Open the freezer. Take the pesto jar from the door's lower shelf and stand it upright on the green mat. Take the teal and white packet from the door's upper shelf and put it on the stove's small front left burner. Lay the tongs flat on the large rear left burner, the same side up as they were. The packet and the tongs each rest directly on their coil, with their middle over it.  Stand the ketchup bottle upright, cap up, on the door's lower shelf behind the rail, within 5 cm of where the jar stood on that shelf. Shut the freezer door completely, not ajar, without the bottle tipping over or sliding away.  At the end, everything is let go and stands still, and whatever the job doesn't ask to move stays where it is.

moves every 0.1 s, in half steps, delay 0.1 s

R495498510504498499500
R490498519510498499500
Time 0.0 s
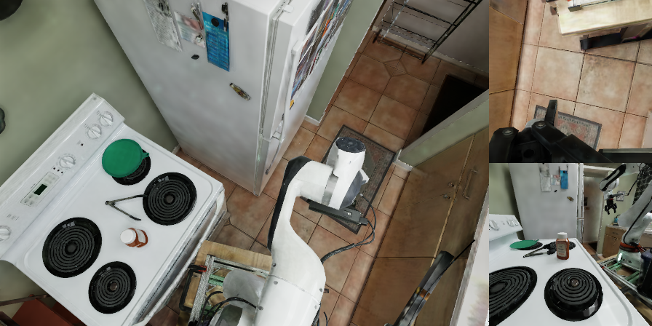C570 R573726285509594467409522536087e507657205

R475494542521494498493
R461490562533492496493
R443486585547488494487
R431484598558488491492
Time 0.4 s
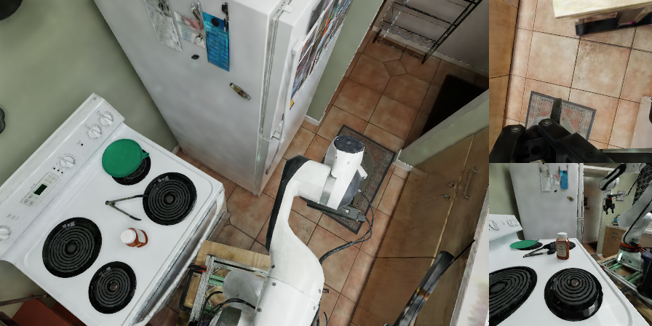C570 R571725293511597477408519535079e507657203

R421484604563488491486
R415484607568488490492
R415484607569486491487
R415486607569486491493
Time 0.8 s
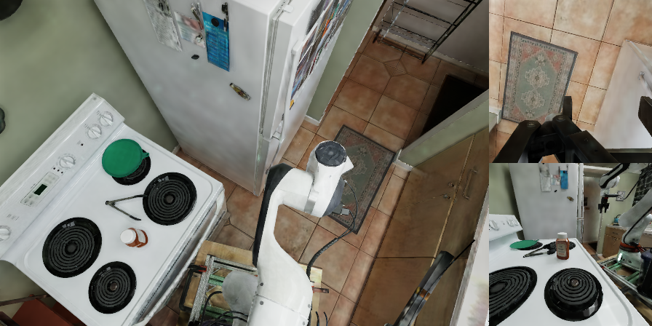C570 R561722312516598509406513533063e504659195

R416488605567486493486
R416488605567488493492
R418488604566488494487
R418488601564488495493
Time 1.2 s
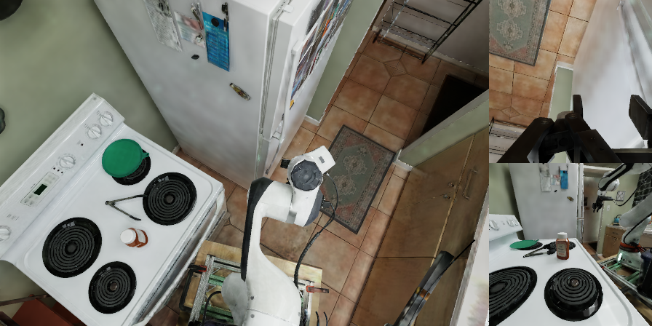C570 R550718331519588544404507528047e504662187

R426490592560488496488
R432490584553488497494
R445494568544490499492
R454496560536492499500
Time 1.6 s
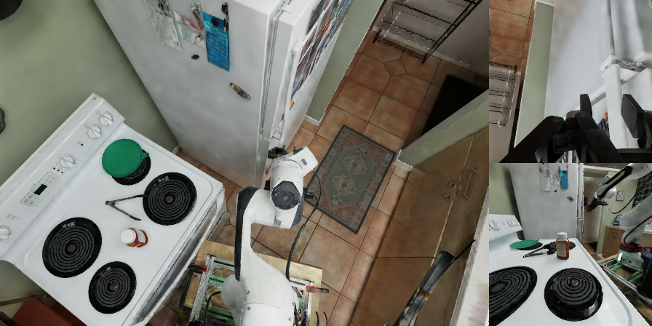C570 R540715346518569570403503522034e505662187

R465498545527496501500
R473500533518496500500
R481502518510498502500
R488502510505500503500
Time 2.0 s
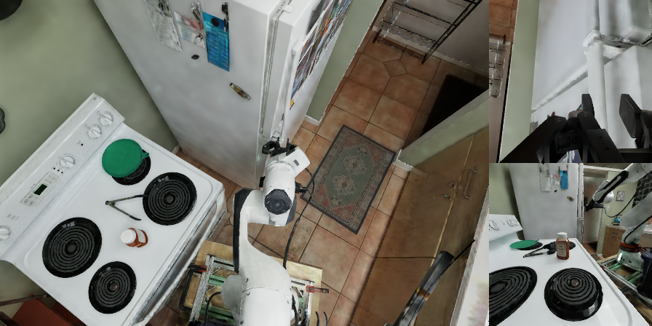C570 R536714353517559579402502519031e506660192

R490500503
R490500501
R490500501
R492500499
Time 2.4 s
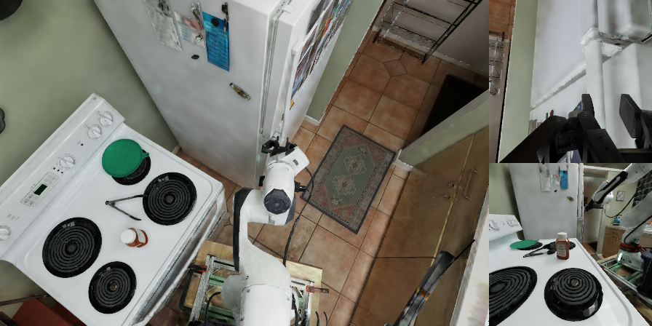C570 R535714354516558580402501519031e506660193

R492502499
R494502500
R496502498
hold
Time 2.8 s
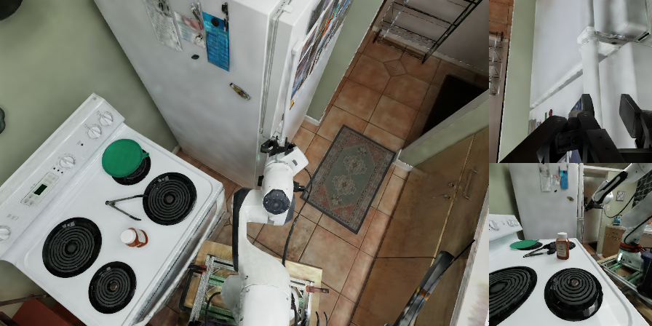C570 R534714354516557580402500519031e506660193

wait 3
R502494509
R504490517
R509482535
R513474552
R516470565
R520470573
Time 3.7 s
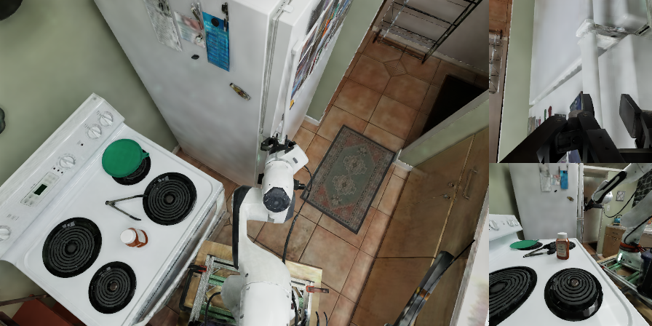C570 R535712356516557581402500519031e507659195

R519478565
R518484553
R515492537
R514494522
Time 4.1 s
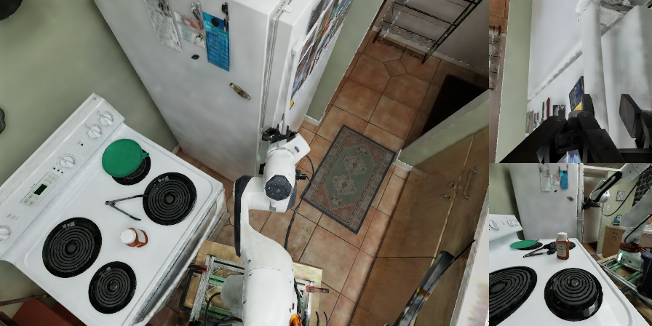C570 R536709364516556581402499519031e508657201

R513496515
R512498511
R512498508496500498468
R511498507496500498468
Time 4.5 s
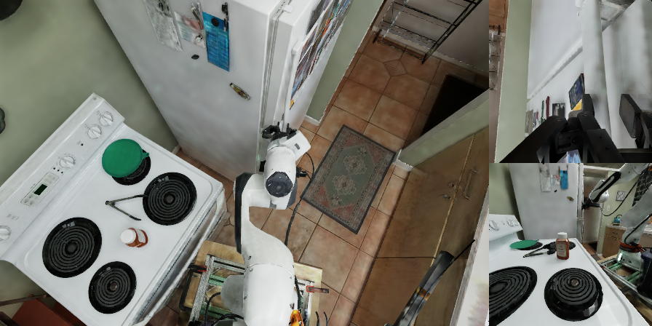C570 R536708365516556581402499519029e508657203

R511500507496500498472
R507500505496498498482
R501500504499498498484
R501500504499498498484
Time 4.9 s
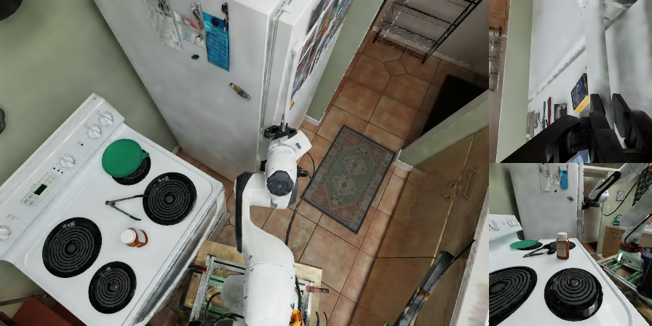C570 R537708365516557581402499520015e508657203

R501500504499498498484
R501500504
R501500504
R501500504
R501500504
R501500504
R501500504
R501500504
R501500504
R501500504
R501500504
R501500504
R501500504
R510500499
R517500496
R528500490496496498490
R537500485496494498490
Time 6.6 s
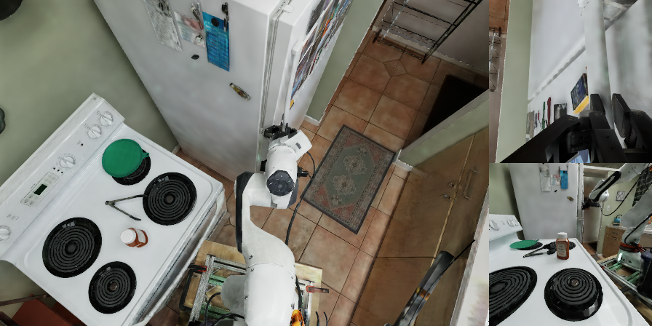C570 R537708365515557581402499519016e509657203

R547500478496494498490
R556500473
R567500467497498497490
R575500462497498497490
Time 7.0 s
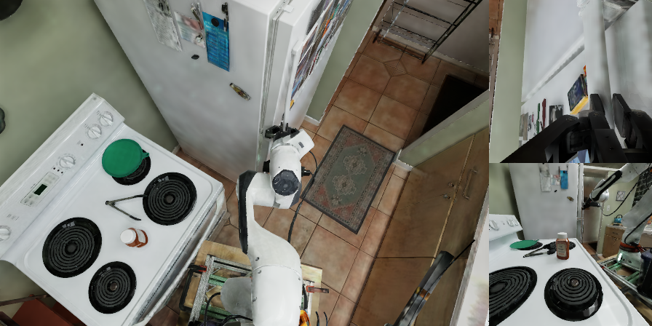C570 R537708365512558581401499515016e513657202

R583500459
R589500456497500497490
R593500455497500497490
R593500455
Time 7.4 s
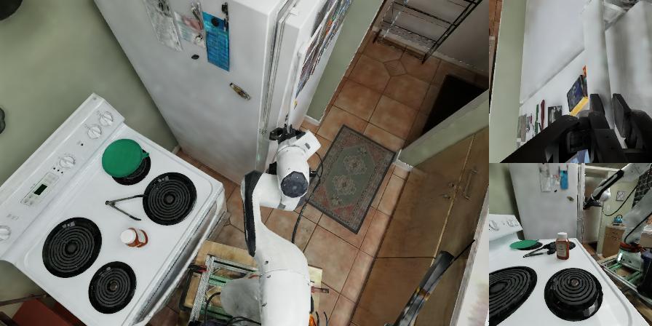C570 R541708363510559580401499512016e516657200

R593500458499496498490
R580500464497492500490
R568500471497486500490
R567500474497486500490
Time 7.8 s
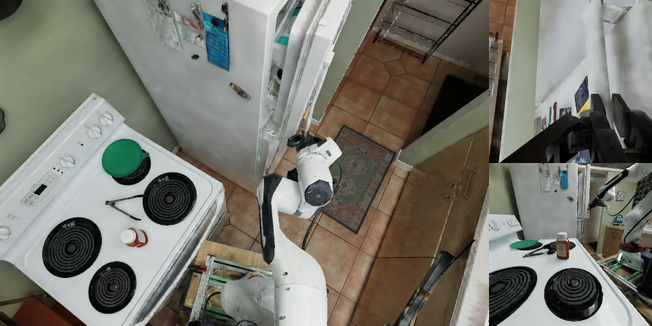C570 R556708356510560579401500513015e521659195

R579500472496482501490
R592500469494482500490
R605500469494480500490
R612500471494480500490
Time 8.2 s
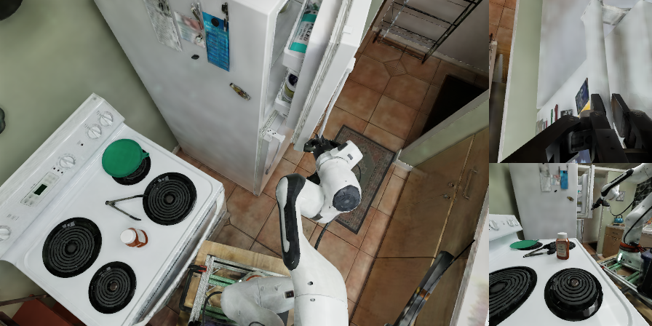C570 R569708352505562578400500506014e529661192

R614500474494478500490
R612500478493478501490
R612500481493476501490
R612500484493476501490
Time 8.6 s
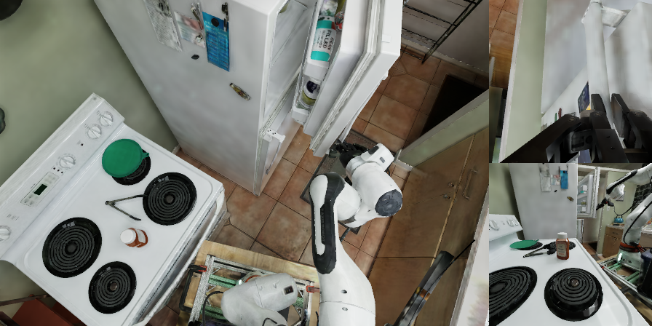C570 R588708347499564577400501498014e537664192

R613500488493478501490
R617500490493478501490
R615500494492480499490
R617500498492480499490
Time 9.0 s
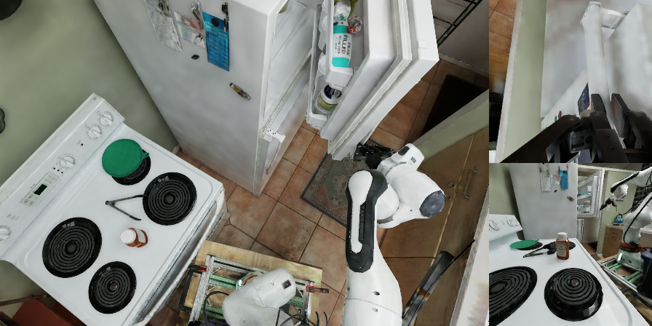C570 R606708345491566575401500488014e547666197

R602500500493482498490
R588500502493486498490
R562502502493488498490
R544502502493492498490
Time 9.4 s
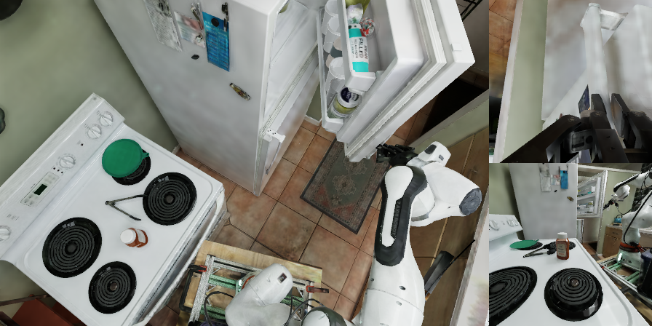C570 R621708345485567572402500480014e555668204

R525502502494494500490
R513502502496496498490
R504502502
hold
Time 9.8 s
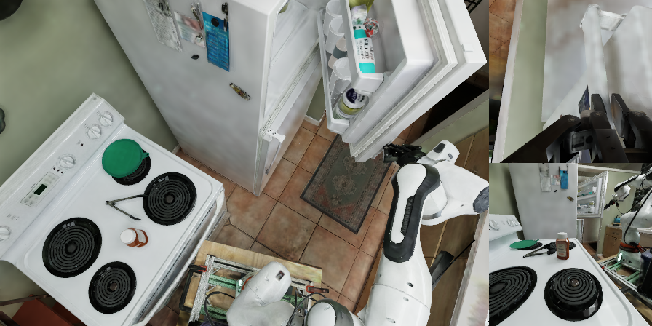C570 R625707345484568572402500478014e558669207

R501502502496498498516
R501502502496498498516
R501502502496498498516
R507500502499500498507
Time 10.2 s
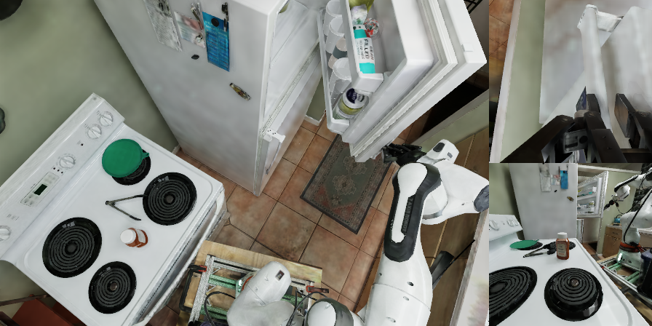C570 R624708345483569570403499477026e558669207

R507498499
R507498499
R504498499
hold
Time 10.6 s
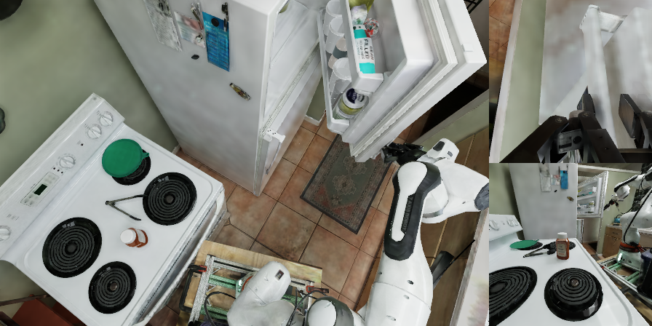C570 R625708345483569570403500477030e558669208

hold
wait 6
R501492492499502498500
R504482483
R509458461496506498500
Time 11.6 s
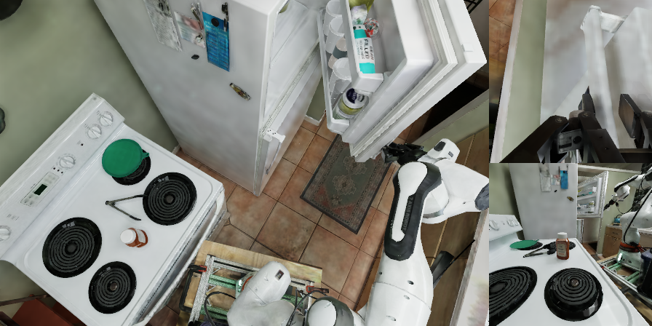C570 R626708345483569570403500477030e558669207

R509436440493510498500
R500420419490518498500
R490416408489526496500
R466422408489536496500
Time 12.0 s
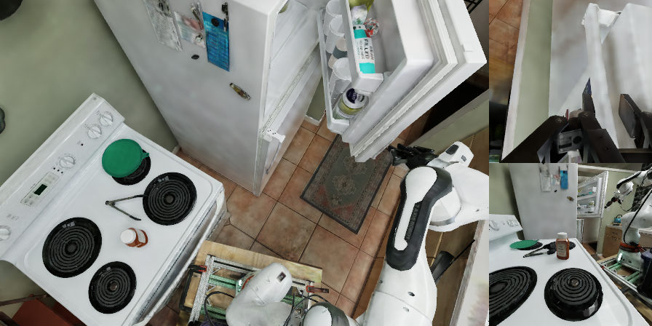C570 R627698337488570570401500483030e553668204

R446434412489542499500
R419444430493546498494
R404446448499548498494
R382440472507548496487
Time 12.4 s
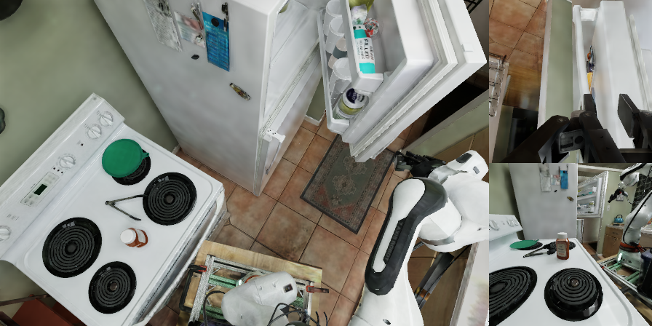C570 R621682325503573569400500504026e538663195

R365434486515546496491
R354428495519544497485
R353428496520544496491
R361428513519542494487
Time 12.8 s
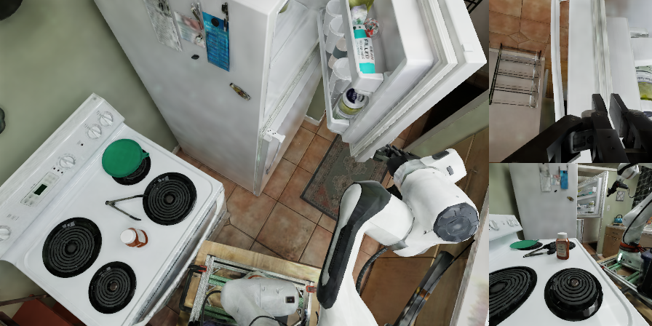C570 R602667325522568570404501528009e522662187

R371430528519540494493
R390430556518536493495
R407432579515532493500
R429432602513530491500
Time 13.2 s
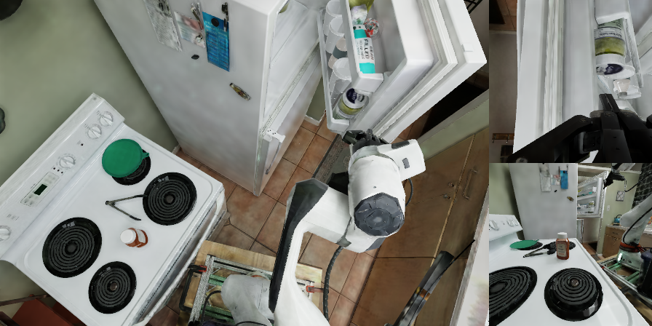C570 R580650329537558572411500546000e509663185

R445428620511528491500
R464432630509524492500
R479438636508522494500
R505454635505520496500
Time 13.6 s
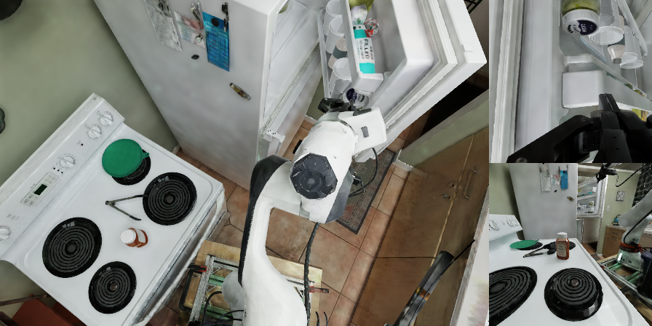C570 R566636343548550572417500556000e504659196

R523466632503518500500
R552486632498516504500
R573498632495514507500
R593510634494512508500
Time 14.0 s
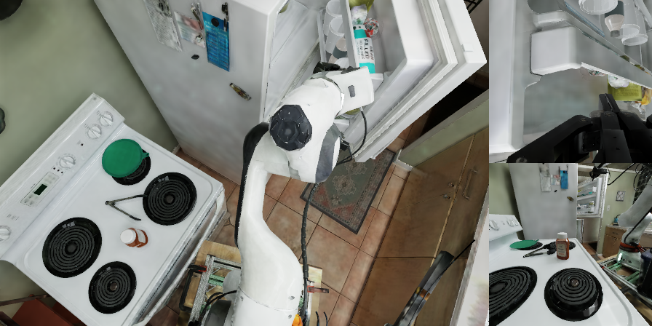C570 R566627360554546570421498562000e506656213

R604518638492510509500
R603528628489508509500
R597532617489506509500
R587540599487500509500
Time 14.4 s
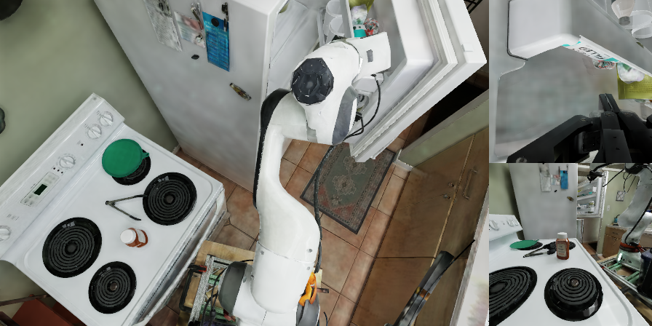C570 R577626376556548567424497565000e514656232

R578546583485496510500
R574552568482490510500
R567558561482486510500
R558556550484486509500
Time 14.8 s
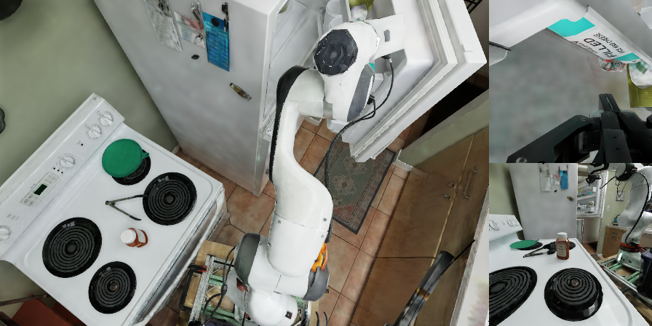C570 R587629387555553565425497566000e522660247

R548552541485486507500
R533544530487490506500
R521538522490490506500
R516534515491492505500
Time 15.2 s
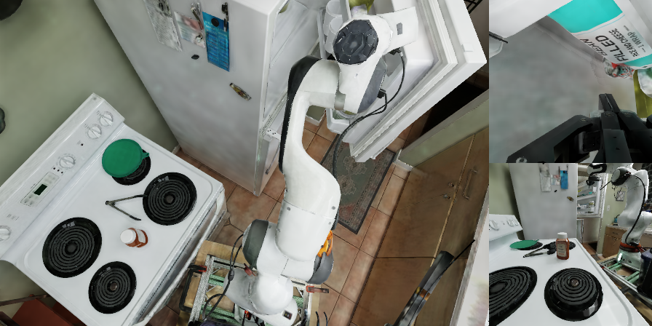C570 R592632391552556565423498563000e526664254

R512536511491492505500
R513538510491494505500
R513540510491494505500
R515534508493494504500
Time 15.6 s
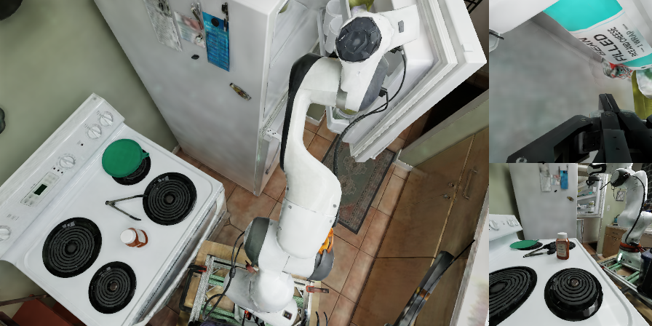C570 R592633392550557565422498562000e527665256

R511522507496496501500
R504510502
hold
R496496498
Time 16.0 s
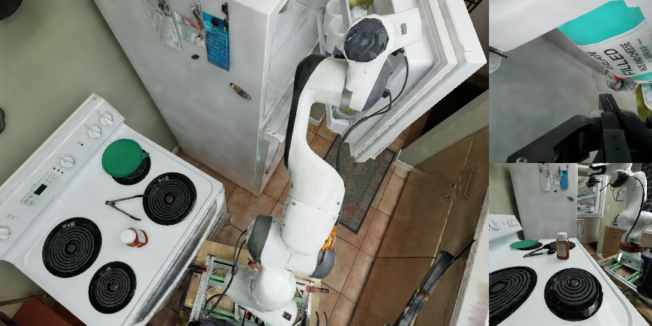C570 R594637393549559564421499561000e529665257

R497496497
R499498496
hold
hold
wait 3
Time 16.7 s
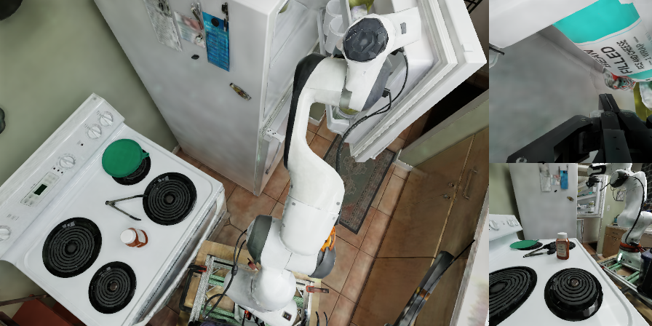C570 R594636393548559565420499561000e528665257

hold
hold
R502504499
hold
hold
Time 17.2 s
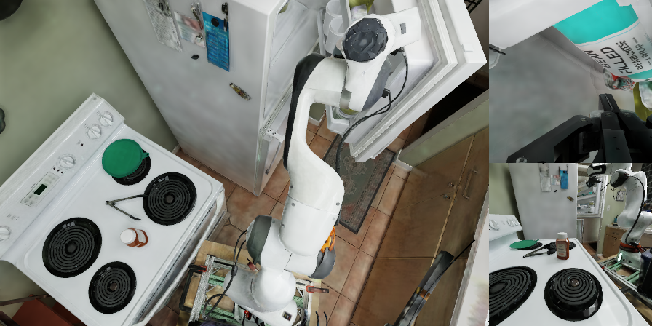C570 R593636393548559564420499561000e528665256

hold
hold
hold
R492500509510506515500
R481504518520512530500
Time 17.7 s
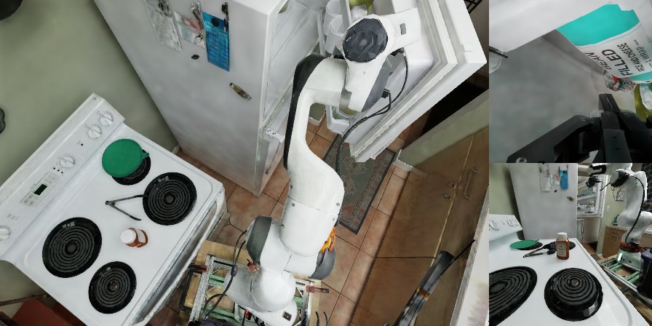C570 R593637393548560564421499561000e528665256

R474506525528518542500
R471508527530522548500
R472510529531524552500
R471510530531524552500
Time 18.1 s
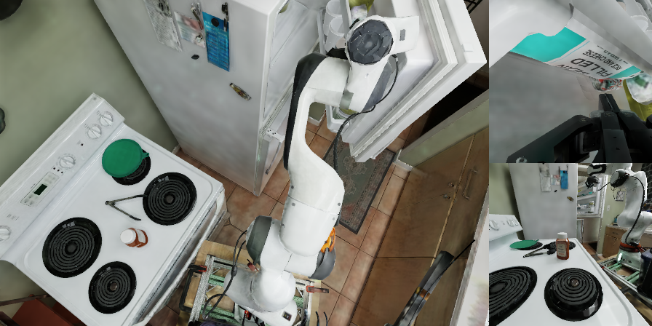C570 R590638395541560568428476565000e528665256

R471508530531524552500
R471510530531524552500
R477520522519520541500
R486532514506514532500
